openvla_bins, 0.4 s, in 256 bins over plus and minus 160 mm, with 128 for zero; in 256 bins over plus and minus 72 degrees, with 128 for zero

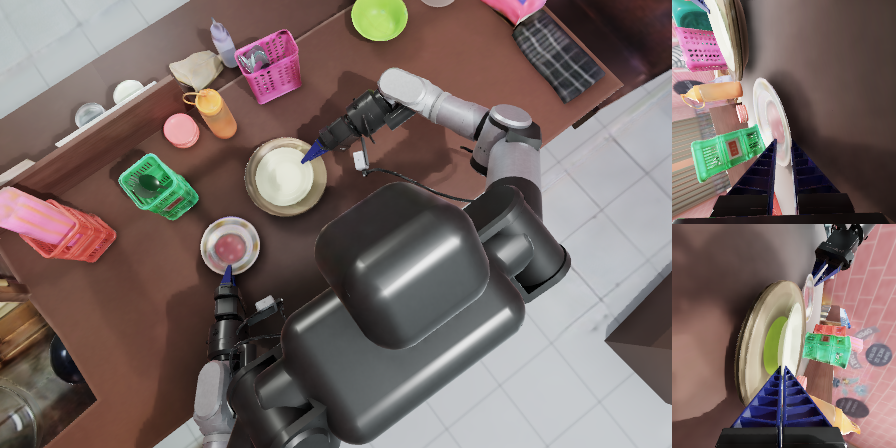R -77 -157 1045, -74 58 34, -35 11 -93, 4. L -260 115 1035, -8 -76 64, 5 64 77, 20. Camera 1062, 0 -16 -99

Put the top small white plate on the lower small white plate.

128 128 129 134 135 127 44 128 128 128 128 127 129 0
